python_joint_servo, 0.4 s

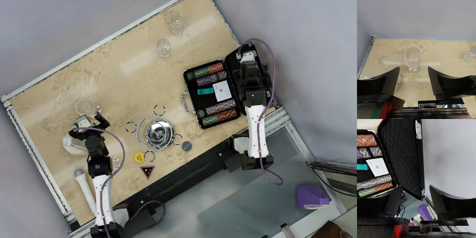R joints -26 74 83 -72 22 -16, 199 -479 255, 22 -52 -83, -31 -84 45, 82. L joints -19 82 58 3 -17 -10, 433 198 218, 94 -2 -35, 0 -100 5, 87. Camera 174 -78 1572, 5 -4 -100, -52 -86 1
right.servo_j([-0.452, 1.289, 1.452, -1.253, 0.379, -0.288])
right.gripper.move(0.082)
left.servo_j([-0.331, 1.438, 1.007, 0.047, -0.302, -0.179])
left.gripper.move(0.087)

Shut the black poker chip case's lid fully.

right.servo_j([-0.495, 1.405, 1.452, -1.280, 0.369, -0.263])
right.gripper.move(0.083)
left.gripper.move(0.088)
